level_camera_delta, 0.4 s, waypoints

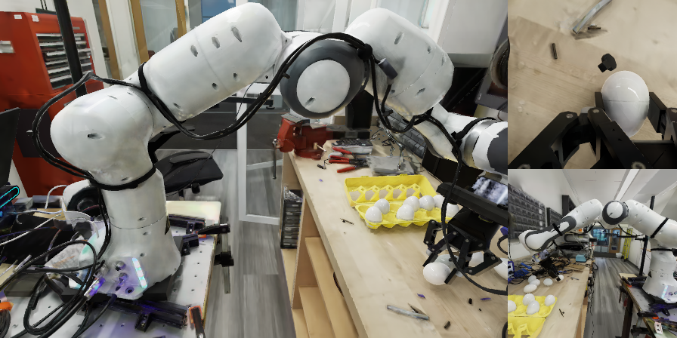R 412 458 435, -45 87 -21, -41 1 91, 44. Camera 497, 1 44 90, 100 -2 0

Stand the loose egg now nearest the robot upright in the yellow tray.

R487436542496521457485
